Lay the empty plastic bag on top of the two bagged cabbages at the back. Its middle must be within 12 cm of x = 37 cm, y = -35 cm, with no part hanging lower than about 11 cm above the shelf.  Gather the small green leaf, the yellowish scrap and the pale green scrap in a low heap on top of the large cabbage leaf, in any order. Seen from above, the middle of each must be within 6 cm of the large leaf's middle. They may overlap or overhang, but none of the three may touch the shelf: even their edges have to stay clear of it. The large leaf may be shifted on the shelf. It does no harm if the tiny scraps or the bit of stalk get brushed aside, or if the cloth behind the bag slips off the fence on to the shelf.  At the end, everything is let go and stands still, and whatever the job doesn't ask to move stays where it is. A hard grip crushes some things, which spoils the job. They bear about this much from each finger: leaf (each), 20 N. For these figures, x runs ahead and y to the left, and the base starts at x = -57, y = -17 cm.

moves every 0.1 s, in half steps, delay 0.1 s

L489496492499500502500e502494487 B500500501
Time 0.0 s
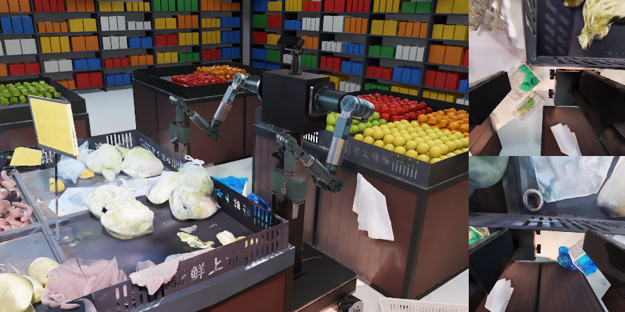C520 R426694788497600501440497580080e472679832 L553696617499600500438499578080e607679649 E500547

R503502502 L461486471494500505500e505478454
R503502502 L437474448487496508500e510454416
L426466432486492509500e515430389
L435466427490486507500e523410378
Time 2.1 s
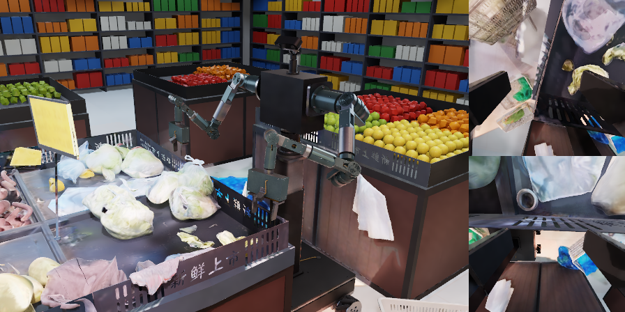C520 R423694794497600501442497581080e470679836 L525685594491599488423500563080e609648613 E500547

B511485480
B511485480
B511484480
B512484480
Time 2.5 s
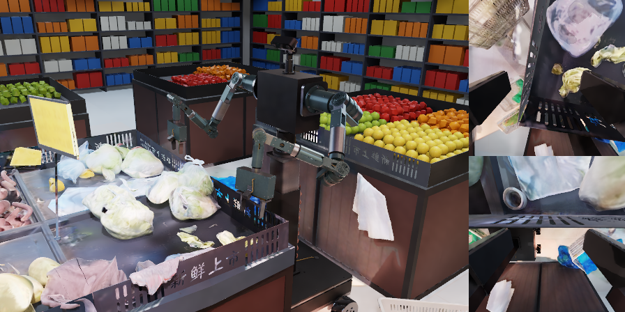C520 R420694802497600501445497584080e468679842 L514685598490599489425500566080e598649614 E500547

B512484480
B512485480
B511485480
B511485480
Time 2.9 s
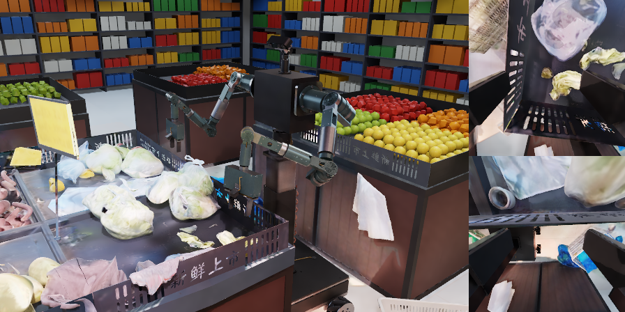C520 R416694809497600501448497586080e466679848 L503685602490599489428500569080e588649615 E500547

B511485480
B511485480
B512485480
B512485480
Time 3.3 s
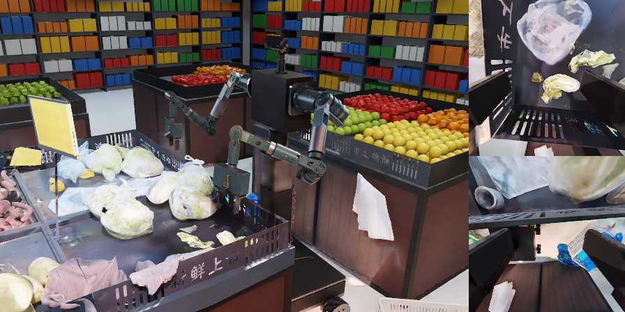C520 R413694817497600502452497588080e465679854 L492685607489599490430500572080e577649617 E500547

B512484480
B511484480
B511484480
B511485480
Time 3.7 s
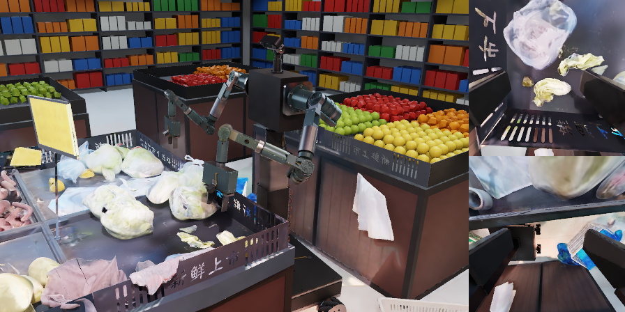C520 R410694826497600502455497589080e463679860 L481685612489599490433500574080e567649619 E500547

B511485480
B512485480
B512485480
B512485480
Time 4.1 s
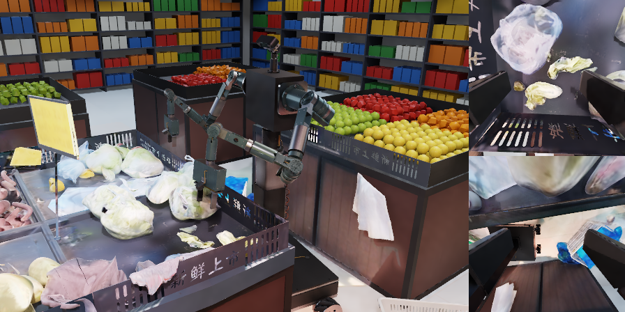C520 R408694834497600502459497591080e462679867 L470685618489599490436500577080e556649621 E500547

B512485480
B511485480
B511485480
B511485480
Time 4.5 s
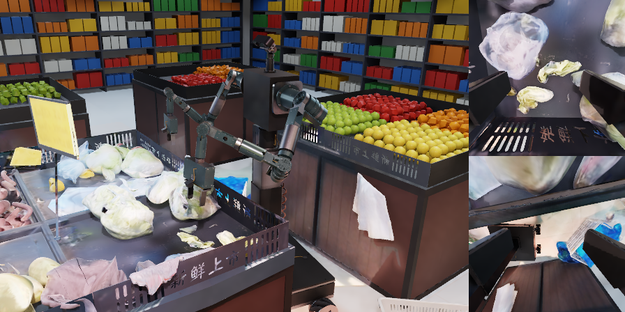C520 R406694843497600502463497593080e461679873 L459685624488599491439500579080e544649624 E500547

B511485480
B512485480
B512485480
B512485480
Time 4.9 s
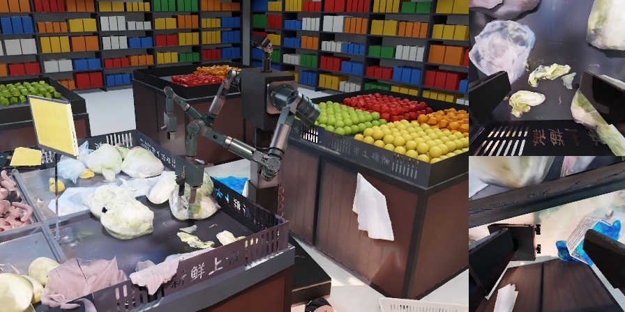C520 R404694851497600502466497594080e460679879 L449685631488599491442500582080e535649627 E500547

B509489486
B506493491
hold
hold
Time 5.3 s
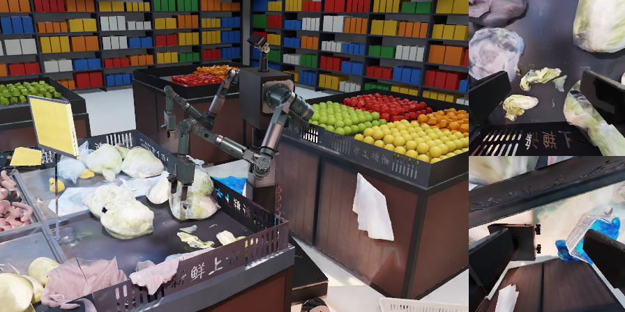C520 R403694856498600502468497595080e460679883 L443685635488599492444500583080e529649629 E500547

hold
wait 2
L499522510506494496500e497502503
L496578537517484487500e491506510
L502638564528470478500e486514517
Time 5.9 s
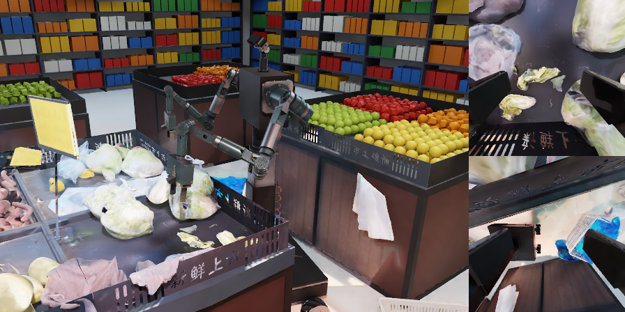C520 R403694856498600502468497595080e460679883 L442693638492600497440497580080e527649630 E500547

L519672578533458469500e484518522
L532672576530452466500e483518526
L537644560523456470500e486516523
L526588538513472481500e491510514
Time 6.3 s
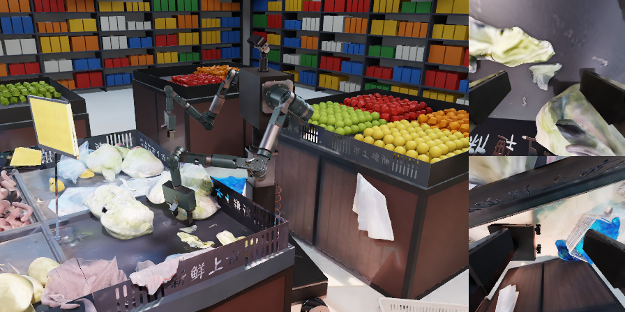C520 R403694856498600502468497595080e460679883 L448730655512597522415499553080e524653635 E500547

L513532511502490492500e496504505
L502504501
hold
hold
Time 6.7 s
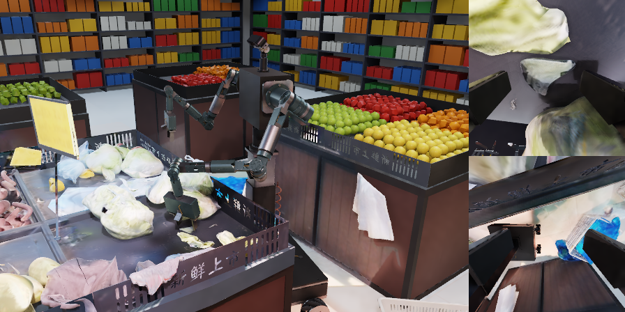C520 R403694856498600502468497595080e460679883 L449733656514596523414500550080e523654636 E500547

hold
L497508501e499510510
L495524503e497528528
L496526505502498501500e496530532
L499514504e499514516
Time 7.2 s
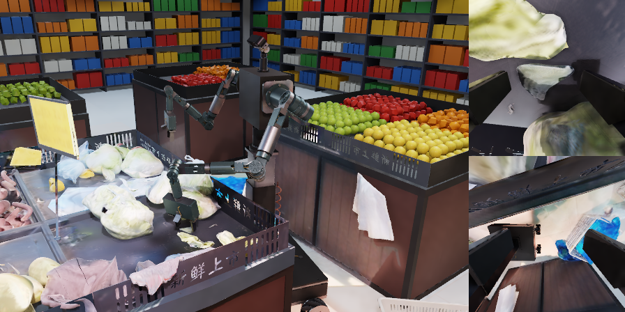C520 R403694856498600502468497595080e460679883 L448736657513596523413499550080e523657639 E500547

L499502504
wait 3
L500502500
L500504500
L500506500
L500508500
